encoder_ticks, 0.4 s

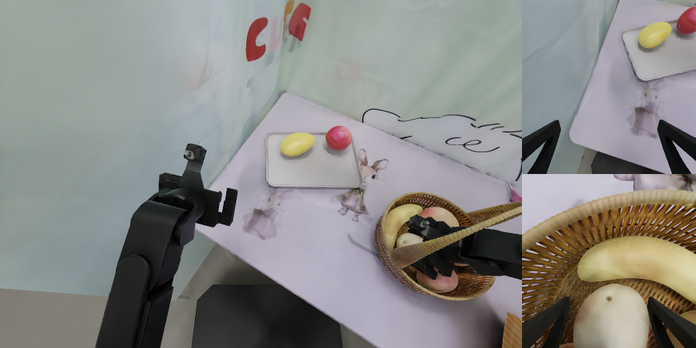R joints 7 62 37 -92 -28 25 22, 352 -347 50, 26 33 -91, 84 -54 5, 78. L joints -14 -4 -10 125 2 -4 -65, 433 133 210, 69 -18 -71, -25 -97 0, 99. Torso joints 13. Base. Camera 218 24 648, 50 0 -87, 0 -100 0
2123,2748,2469,1005,1732,2328,2295,78,1889,2008,1936,3466,2073,2005,1306,99,13,0,0,2048

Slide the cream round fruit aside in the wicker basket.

2123,2751,2469,1033,1676,2384,2259,78,1889,2008,1936,3466,2073,2005,1306,99,13,0,0,2048
